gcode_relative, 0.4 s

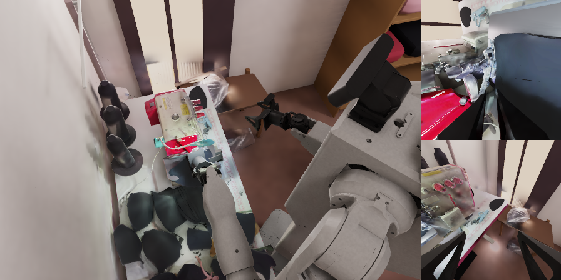R 453 -234 204, 94 1 -33, 0 -100 -3, 89. L 546 61 127, 72 -33 -61, -53 32 -79, 18. Camera 122 468 1191, 33 -41 -85, -78 -63 0

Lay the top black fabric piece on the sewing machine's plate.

T2 G91 G1 X-2.8 Y3.0 Z8.0 A0.0 B-0.1 C0.0 S18.3
